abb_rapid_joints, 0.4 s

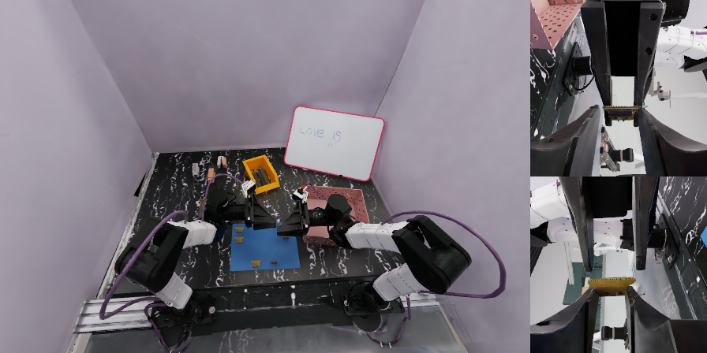R joints 31 86 27 57 -59 81, 189 -6 186, 2 100 -4, 13 -4 -99, 25. L joints -25 92 33 55 66 -78, 220 22 189, 0 -100 -1, -15 -1 99, 35. Camera -124 68 826, 64 -4 -76, -5 -100 1
T_ROB_R: MoveAbsJ [30.6,86.4,26.9,57.1,-58.5,81.3], vmax, fine, tool0;
T_ROB_R: g_MoveTo 25.2;
T_ROB_L: MoveAbsJ [-24.8,92.1,33.1,55.1,65.9,-78.4], vmax, fine, tool0;
T_ROB_L: g_MoveTo 35.0;

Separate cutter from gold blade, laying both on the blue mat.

T_ROB_R: g_MoveTo 0.0;
T_ROB_L: MoveAbsJ [-25.5,91.9,32.9,55.2,65.5,-78.2], vmax, fine, tool0;
T_ROB_L: g_MoveTo 35.4;
